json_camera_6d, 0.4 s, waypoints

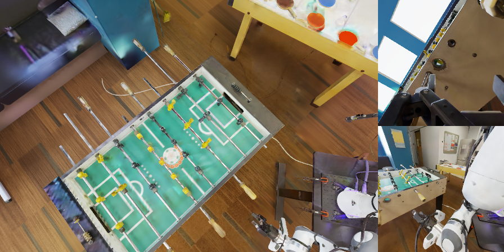R 402 577 1219, -80 -59 12, 30 -22 93, 74. Camera 1396, 0 -25 -97
{"arm": {"position": [0.402, 0.577, 1.219], "rotation": [0.523, -0.775, -0.354, 0.300, -0.221, 0.928], "gripper": 0.074}}

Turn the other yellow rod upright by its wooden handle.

{"arm": {"position": [0.455, 0.525, 1.228], "rotation": [0.340, -0.547, -0.765, 0.631, -0.471, 0.617], "gripper": 0.074}}
